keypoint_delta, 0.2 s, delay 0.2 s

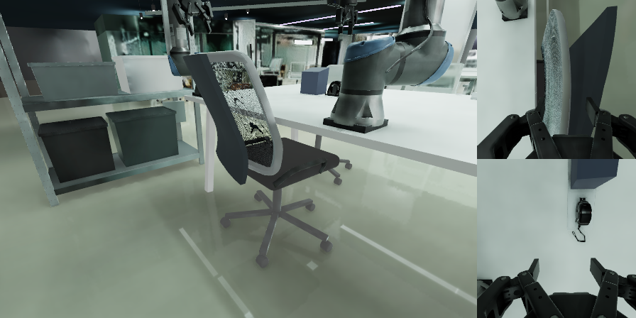R 510 -113 1250, 3 100 -4, 81 0 59, 77. L -132 -100 939, 32 92 -23, -81 14 -56, 64. Camera 192, -1 39 92, 100 2 0

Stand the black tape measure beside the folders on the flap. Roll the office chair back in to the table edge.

R500500500504500503496500497 L498494502497500496504499502
